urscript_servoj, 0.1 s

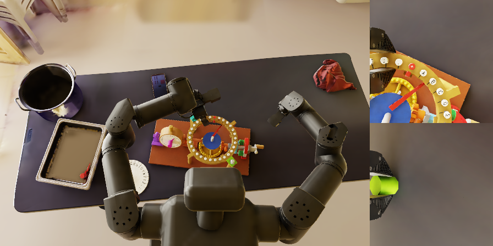R joints -74 -47 105 -56 33 -7 51, 599 -476 22, 33 -38 -86, 77 64 0, 31. L joints -86 20 -89 -84 60 70 -24, 486 -18 126, 7 -25 -97, -96 -29 1, 27. Camera -47 52 1351, 39 2 -92, 1 -100 -2
servoj([-1.2983, -0.8222, 1.8392, -0.9731, 0.5688, -0.1193, 0.8891]) # right
rq_move(182) # right
servoj([-1.5008, 0.3436, -1.5616, -1.4579, 1.0485, 1.2292, -0.4244]) # left
rq_move(191) # left

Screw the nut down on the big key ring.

rq_move(255) # right
servoj([-1.5043, 0.3419, -1.5659, -1.4533, 1.0489, 1.2247, -0.4274]) # left
rq_move(156) # left
